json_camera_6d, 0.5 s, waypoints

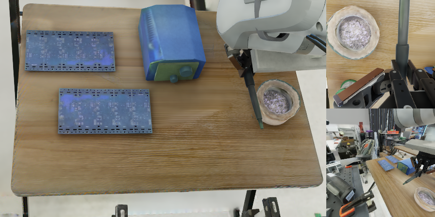R 172 -78 941, -14 47 87, -98 7 -20, 17. Camera 859, 17 -45 -87
{"arm": {"position": [0.172, -0.078, 0.941], "rotation": [0.160, 0.877, -0.453, -0.977, 0.075, -0.199], "gripper": 0.017}}

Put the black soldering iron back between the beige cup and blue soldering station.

{"arm": {"position": [0.148, -0.058, 1.019], "rotation": [0.133, 0.882, -0.452, -0.976, 0.038, -0.214], "gripper": 0.000}}
